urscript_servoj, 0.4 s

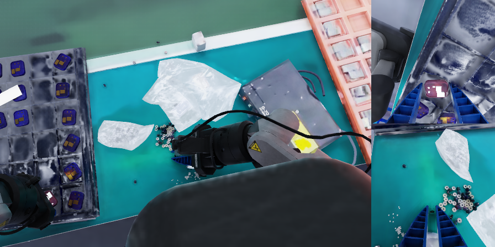R joints -6 -29 33 -106 125 -56 36, 255 3 12, 13 70 -71, 98 -17 0, 13. L joints -64 94 -98 -131 -116 -49 92, 205 319 75, 0 0 -100, 90 44 0, 47. Camera 129 8 880, 23 -5 -97, -21 -98 0
servoj([-0.1094, -0.5055, 0.5773, -1.8473, 2.1826, -0.9762, 0.6259]) # right
rq_move(223) # right
servoj([-1.1091, 1.6350, -1.7134, -2.2912, -2.0264, -0.8530, 1.6112]) # left
rq_move(138) # left

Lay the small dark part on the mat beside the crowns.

servoj([-0.1072, -0.5148, 0.5720, -1.8698, 2.1816, -0.9881, 0.6393]) # right
rq_move(220) # right
servoj([-1.1174, 1.6468, -1.7085, -2.3059, -2.0158, -0.8609, 1.6134]) # left
rq_move(142) # left
